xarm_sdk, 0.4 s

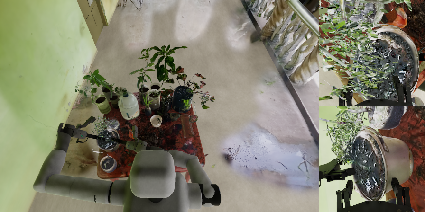R 365 311 147, 34 81 -48, -1 -51 -86, 72. L 388 435 138, 19 -49 -85, -32 -85 42, 72. Camera -81 -17 1263, 57 1 -82, 2 -100 0
right.set_servo_cartesian([365.4, 311.2, 147.0, -119.1, -9.6, -17.9])
right.set_gripper_position(850)
left.set_servo_cartesian([388.4, 434.6, 138.4, 153.6, -18.7, -11.9])
left.set_gripper_position(850)

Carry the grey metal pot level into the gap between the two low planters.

right.set_servo_cartesian([358.0, 318.9, 146.5, -116.6, -9.4, -17.3])
left.set_servo_cartesian([387.2, 418.4, 127.2, 150.4, -19.7, -12.6])
